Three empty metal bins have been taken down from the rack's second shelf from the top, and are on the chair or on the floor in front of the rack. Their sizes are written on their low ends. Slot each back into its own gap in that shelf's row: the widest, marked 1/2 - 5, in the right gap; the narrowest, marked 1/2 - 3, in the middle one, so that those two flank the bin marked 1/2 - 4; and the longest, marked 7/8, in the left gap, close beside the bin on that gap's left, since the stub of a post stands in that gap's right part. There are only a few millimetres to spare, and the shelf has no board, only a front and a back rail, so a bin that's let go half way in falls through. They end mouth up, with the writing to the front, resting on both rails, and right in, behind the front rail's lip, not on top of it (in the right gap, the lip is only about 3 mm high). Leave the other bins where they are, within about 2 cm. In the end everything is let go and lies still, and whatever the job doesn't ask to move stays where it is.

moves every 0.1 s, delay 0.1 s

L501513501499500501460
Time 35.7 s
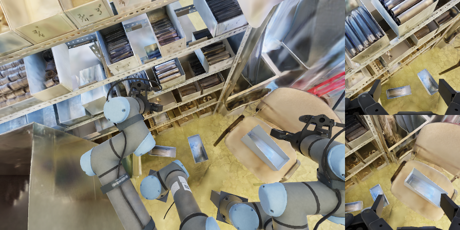C568 R600669289512587547596501473088 L456670330511588546597502474088

L502526502497500502460
L505546502495499503460
L507557502494499504473
L509571501493499505488
L509576500493499505500
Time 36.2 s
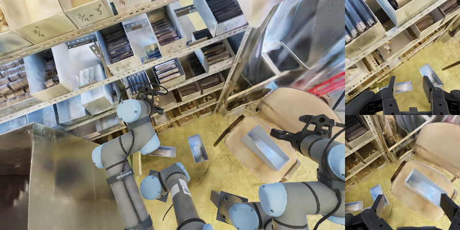C568 R600669289512587547596501473088 L458690331506591540597505475044

L509579499493498505500
L509579499493498504500
L509579499493498504500
L509580499493498504500
L509579498493498505500
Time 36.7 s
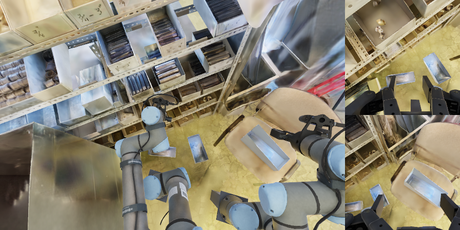C568 R600669289512587547596501473088 L462727331498595530597509477044

L509579498493498505500
L510579497493498505500
L510580496493498506500
L510580494494498506500
L510579493494498506500
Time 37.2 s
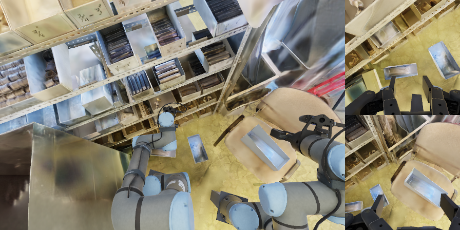C568 R600669289512587547596501473088 L467763329488597519596516479044

L509579490495498505500
L509579489495499505500
L507579487496498504500
L506579486496498504500
L505578484497498503500
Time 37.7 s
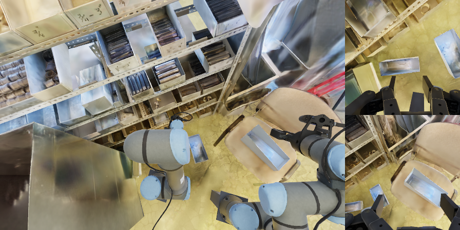C568 R600669289512587547596501473088 L470800325480597512596522481044

L505578484498499503500
L505578485500499503500
L505578485501499503500
L506578484504500504500
L506578483505501504500
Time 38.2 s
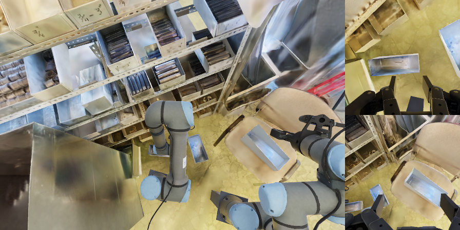C568 R600669289512587547596501473088 L473836318475596512595526482044

L504578482506501503500
L501578482506501502500
L497577482505501499500
L495578482503500497500
L492578485500499493500
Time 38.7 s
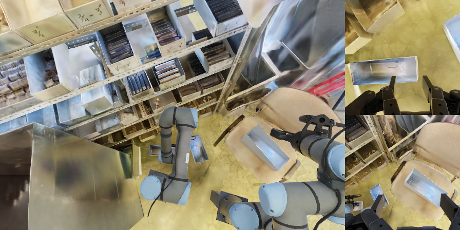C568 R600669289512587547596501473088 L472871310475594521594529483044

L490578487498497490500
L489570492496497487500
L490562495496496486500
L493546499497497488500
L495536499498497490500
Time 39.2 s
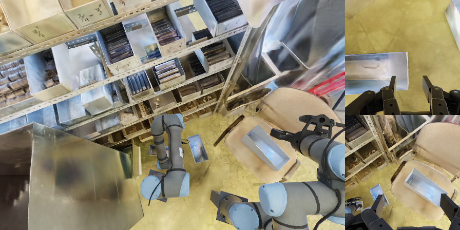C568 R600669289512587547596501473088 L468902306492598515599510487044

L498518500499499495500
L499508500
hold
hold
hold
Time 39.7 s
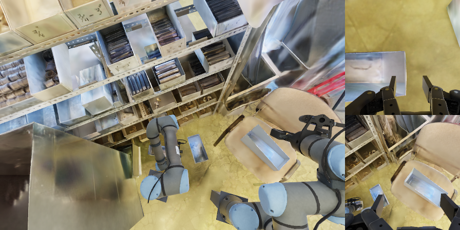C568 R600669289512587547596501473088 L468907306496599514599506488044

L498512502
L496525503
L495539503
L497543504
L498544505
L499541504
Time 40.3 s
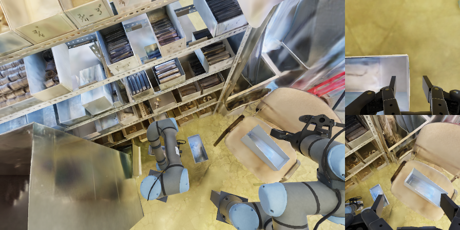C568 R600669289512587547596501473088 L466922309496599514599506488044

L499535503
L499531503
L500518501500499499460
L500508499500499499460
L500500498500500500460
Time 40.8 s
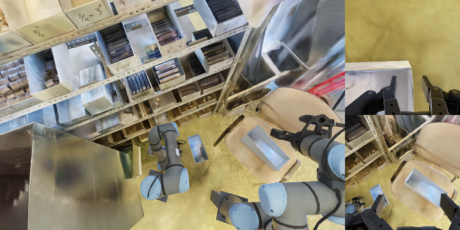C568 R600669289512587547596501473088 L465934310496599515599505489027

L500500498500500500473
L501500498500500500487
hold
hold
hold
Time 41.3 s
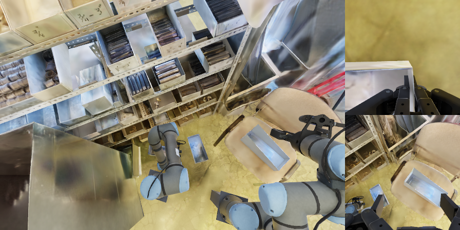C568 R600669289512587547596501473088 L465934310496599515599506489004

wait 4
L500490500
L500480500
L499467502
L499463505
L499466504
L498473505
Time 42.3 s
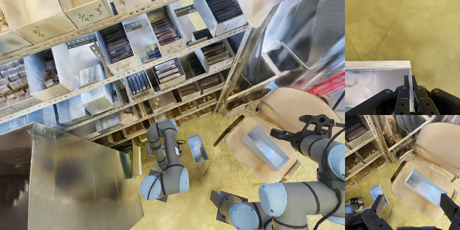C568 R600669289512587547596501473088 L466921309496599514599505489004

L498485504
L498493504
L499499503
L499499503
L499499503
L499499503
L499499503
L499499502
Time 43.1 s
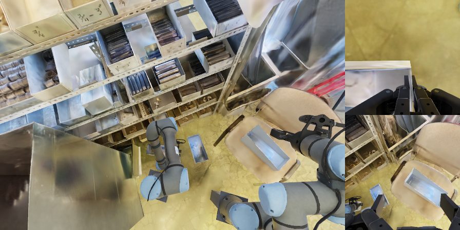C568 R600669289512587547596501473088 L466918309496599514599505489004

hold
hold
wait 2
L506489497498503503495
L512478493496506506496
L520460488493510509496
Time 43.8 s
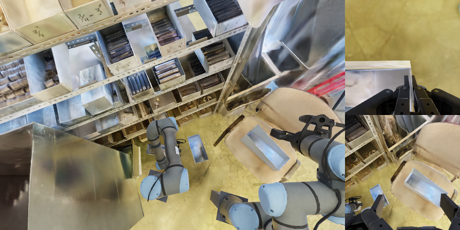C568 R600669289512587547596501473088 L467914309493599513599509485004

L522451484493512511496
L525438483492515513495
L525432482492515513496
L524426484491515511495
L523426484491513510496
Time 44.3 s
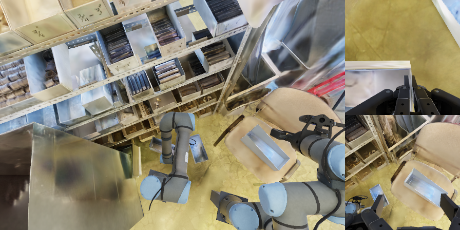C568 R600669289512587547596501473088 L478886301476597504590523462004

L521425486490512508496
L519425486489510506496
L516424487488509503496
L515423486487508502495
L514423487487507500495
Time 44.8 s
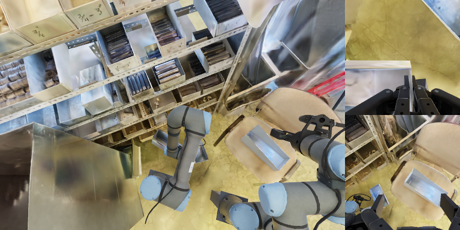C568 R600669289512587547596501473088 L486851295467594491580522444004

L512423487486506499495
L511423487487506498495
L511422487488506498495
L511422489489506498495
L510422490490506497495
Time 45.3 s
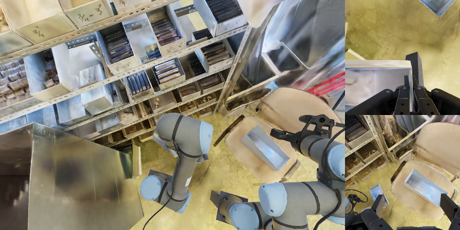C568 R600669289512587547596501473088 L491815289467591475574508433004

L509422492491507497495
L509422493493507497496
L509422495494508498496
L508422495494508498495
L507421495494508498496
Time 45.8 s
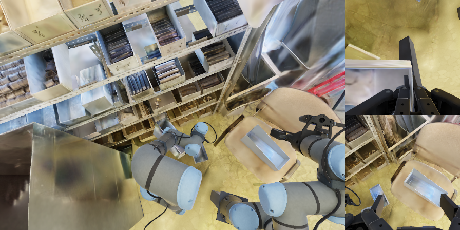C568 R600669289512587547596501473088 L495779286467589468566497425004

L506421496495507498496
L505422496495507497496
L505422496495507497496
L504421496495506496496
L504420497496505496496
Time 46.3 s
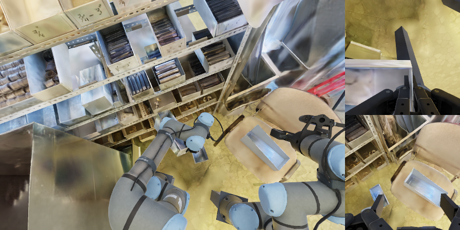C568 R600669289512587547596501473088 L497743284467587464556488418004

L502421497496504495496
L502421497497503494496
L502422496499503493495
L502421496501503493496
L500422496504504493496
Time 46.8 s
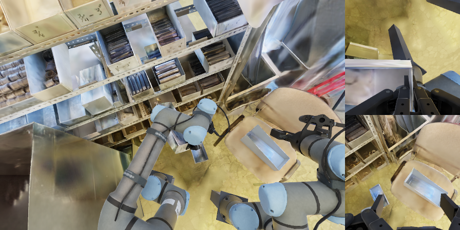C568 R600669289512587547596501473088 L498706282473589463550480416004

L499422497506504492496
L498422498510504491496
L497421499513505490496
L495422505517505488496
L494423511519506487496
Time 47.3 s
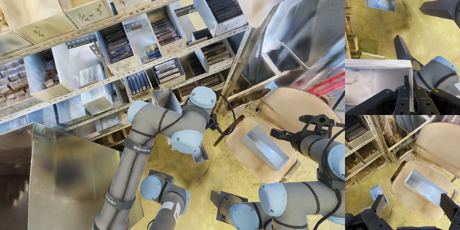C568 R600669289512587547596501473088 L496670282485597481541488409004

L493426521521505487496
L492428527522505487496
L490437531521504489495
L489445529519504491496
L491460523514503495496
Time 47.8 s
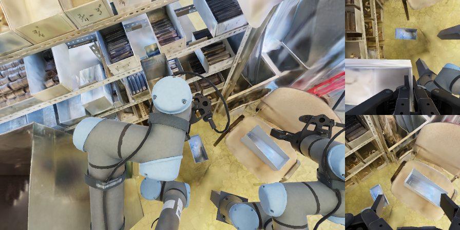C568 R600669289512587547596501473088 L492639293504599514534512407004

L493469517511502496496
L497485509505501498496
L499493504
hold
hold
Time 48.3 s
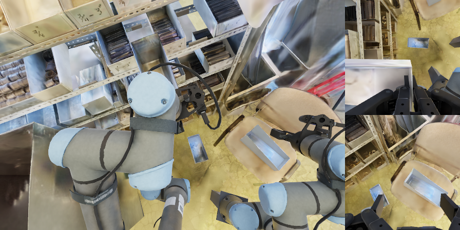C568 R600669289512587547596501473088 L491631298508597523532519407004

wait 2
L496499509500499500496
L492499518501498501496
L489499525
L490500525
L489500529
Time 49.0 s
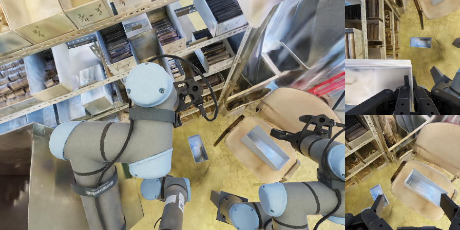C568 R600669289512587547596501473088 L488631305506597523534520408004

L489500532
L485500541
L482501548
L479501553
L480501553
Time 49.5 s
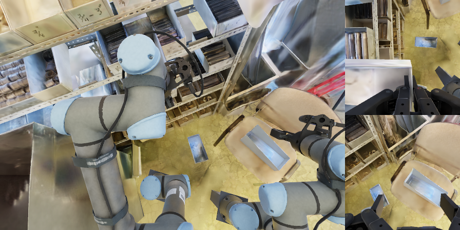C568 R600669289512587547596501473088 L481631324506597523534520408004

L480501553
L480501553
L479501553
L480501553
L480502553503500501496
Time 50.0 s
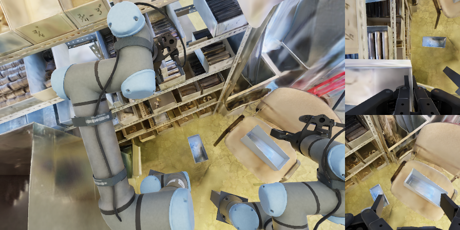C568 R600669289512587547596501473088 L472632349506597523534520408004

L480502553505500502496
L483502544508500503496
L486501536508500503496
L490501526508500503496
L491500522507500502496
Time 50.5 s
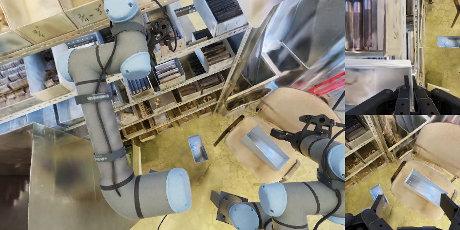C568 R600669289512587547596501473088 L465632368503594534533531411004

L494503513504500501496
L497504506
L499506501
L499506501499500500496
L499504500
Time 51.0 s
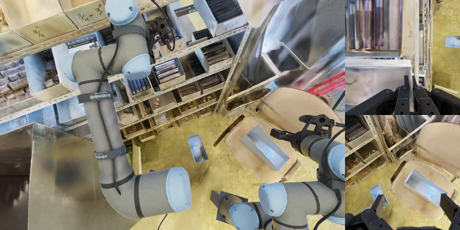C568 R600669289512587547596501473088 L464634371502593537533534412004

hold
hold
hold
L499499502501500501514
L498498504502500501507
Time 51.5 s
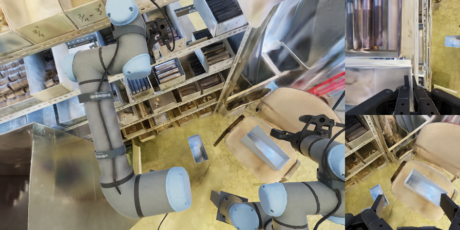C568 R600669289512587547596501473088 L464635372502593536533534412004

L500498501501500500507
L502500496498500499500
L502500497499500499504
L500498502501500501505
L498498507504500501509
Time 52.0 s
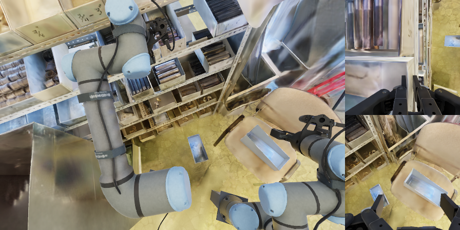C568 R600669289512587547596501473088 L464634372502593537533535412019

L497499508505500502500
L498488500508500503514
L499475491510500504509
L501462482512500505509
L500459481513500505500
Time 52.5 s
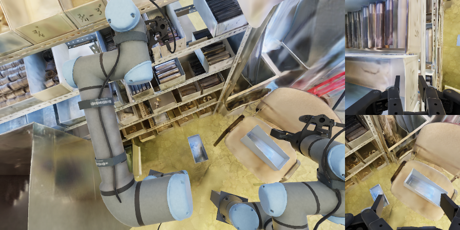C568 R600669289512587547596501473088 L463626371497587549531548418030

L506468471509500503500
L511480462504500501500
L514493462
L512497467
L507500482
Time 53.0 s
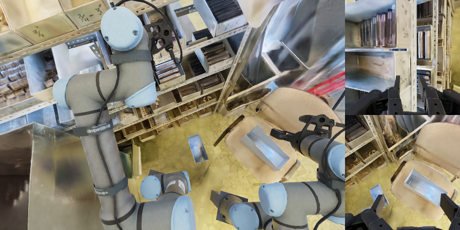C568 R600669289512587547596501473088 L467616356495582556529555422030

L503501492
hold
hold
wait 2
L505513499498496499513
L509525497497493498513
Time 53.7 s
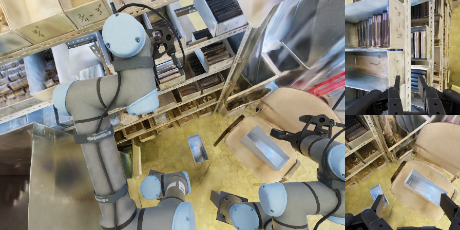C568 R600669289512587547596501473088 L467617354495583556530555422032

L517544495496487497512
L520553493496484496500
L524566492496480497500
L524571491497479497500
L525576492498477498500
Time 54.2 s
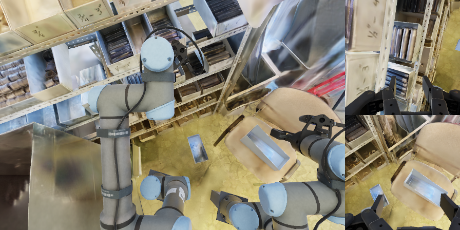C568 R600669289512587547596501473088 L477643351485587548553548430044

L524575494498477498500
L523576498499477499500
L522577500499478499500
L522577502500478499500
L522577503500478499500
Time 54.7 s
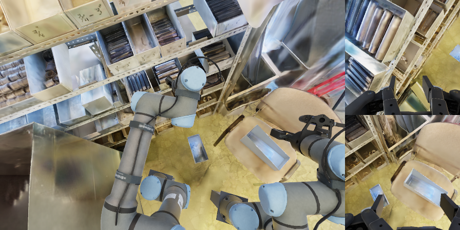C568 R600669289512587547596501473088 L487678350471588538576545453044

L521577504501478499500
L521578504501479500500
L521578503501479500500
L521578503501479500500
L521578502502478500500
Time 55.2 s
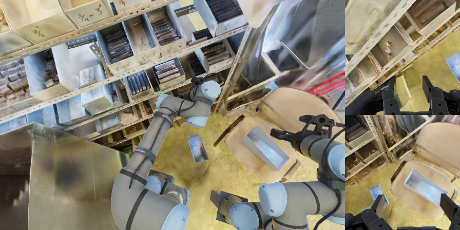C568 R600669289512587547596501473088 L497714351461588527587545482044

L521577502503478500500
L521578501503478500500
L520578501503479500500
L520579501504479501500
L520578501504479501500
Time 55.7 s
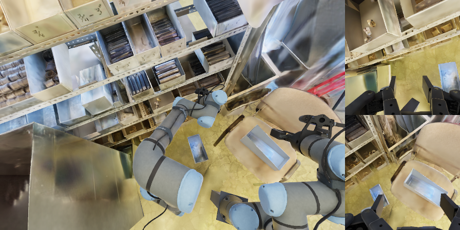C568 R600669289512587547596501473088 L506750352453587517588545515044

L520578502505478500500
L519578502505478499500
L519578501505479499500
L518578501505479500500
L518579501506479500500
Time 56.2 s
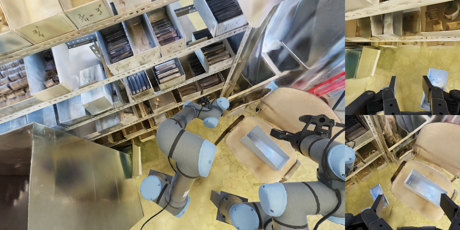C568 R600669289512587547596501473088 L515786352449586506577542547044

L518579501506479500500
L518579500506480499500
L518579500506480500500
L517580500507479500500
L517580500507479500500
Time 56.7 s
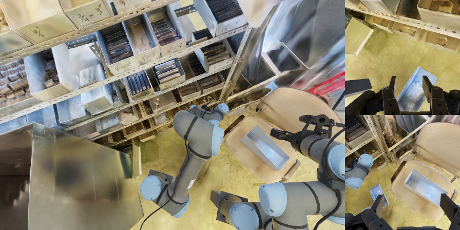C568 R600669289512587547596501473088 L523822352448586498557536574044

L515580500508479500500
L514580500508479501500
L512580501508478501500
L511580502508478501500
L507581503508478501500
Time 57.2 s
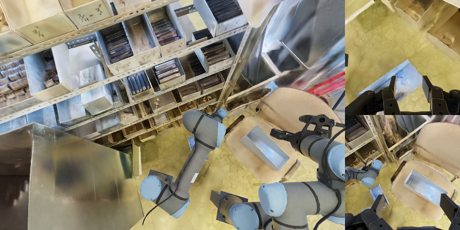C568 R600669289512587547596501473088 L529859353450586492527525593044

L504581504508478502500
L499581504508478502500
L496581504509477502500
L492573502508479502500
L491565501507481502500
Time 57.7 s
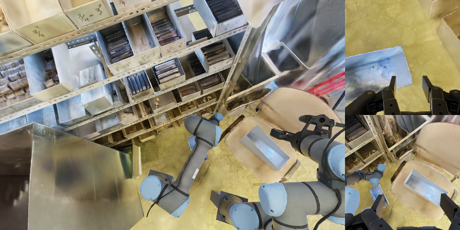C568 R600669289512587547596501473088 L529895355451586486492511599044

L491548499504486501500
L493537498503489501500
L496518498502495501500
L498508499
hold
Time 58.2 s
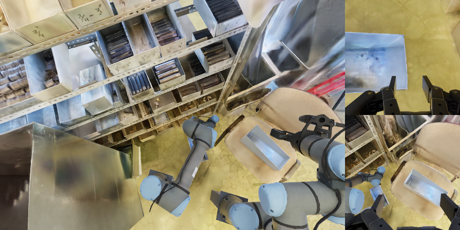C568 R600669289512587547596501473088 L526910354452586484477506597044

hold
hold
L497512497
L493524494500501502500
L485536492
L480539492
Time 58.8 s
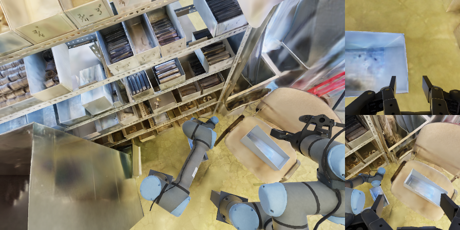C568 R600669289512587547596501473088 L524916353451585484478505597044

L478539492
L479537493
L482532493
L484528494
L490516497501500501460
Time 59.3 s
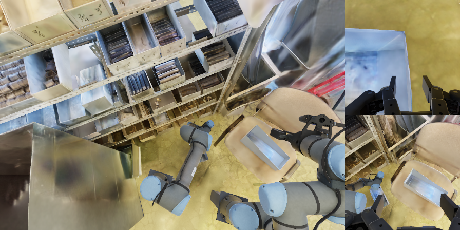C568 R600669289512587547596501473088 L515932350451585484478505597044

L495507499501500501460
L499500500500500500460
L500501499500500500473
L500501499500500500488
hold
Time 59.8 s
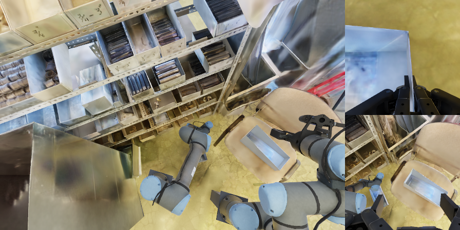C568 R600669289512587547596501473088 L514934350450585485478505597004

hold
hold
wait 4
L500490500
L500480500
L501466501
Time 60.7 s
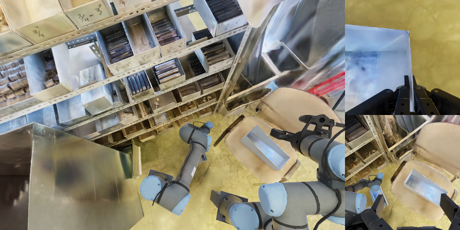C568 R600669289512587547596501473088 L514931349450585484478505597004

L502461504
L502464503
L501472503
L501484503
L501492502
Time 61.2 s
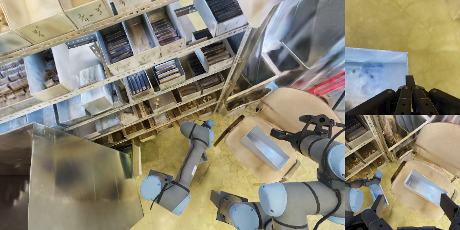C568 R600669289512587547596501473088 L514918349450585485478505597000

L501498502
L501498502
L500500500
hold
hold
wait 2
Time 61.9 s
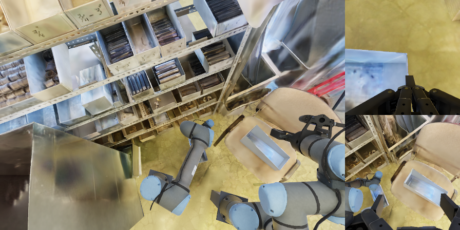C568 R600669289512587547596501473088 L514918349450585485478505597000

L500500500500500500535
L500500501500500500535
L500500501500500500534
L500500500500500500522
L500500500500500500510
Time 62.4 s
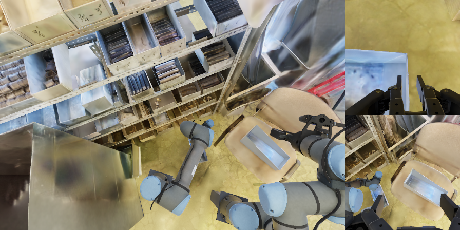C568 R600669289512587547596501473088 L514918349450585485478505597036

hold
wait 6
L504510500500502499500
L508520499500505498500
L508531498500505498500
L505534497500504499500
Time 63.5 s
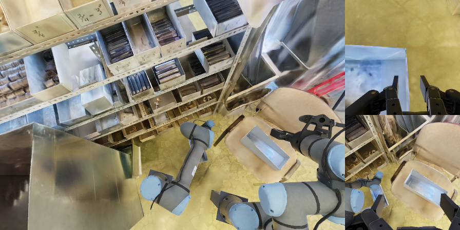C568 R600669289512587547596501473088 L516924349451586487483505598036

L502533498
L500528497
L499516498500500501464
L499507498500500501464
L499501499500500500466
